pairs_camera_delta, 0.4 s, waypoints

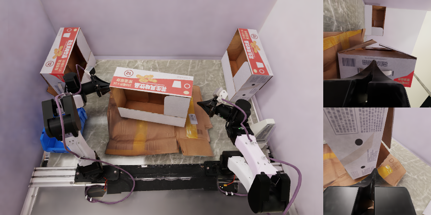R 177 -22 879, -81 -48 33, 57 -76 31, 0. L -239 -108 929, 88 -36 31, 7 -54 -84, 0. Camera 943, 4 -50 -86

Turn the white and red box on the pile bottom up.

R: position x=-5 y=-5 z=+6 rotation rx=-3.7 ry=-7.8 rz=+2.1 | L: position x=+1 y=+0 z=-2 rotation rx=-0.2 ry=+0.4 rz=+0.1
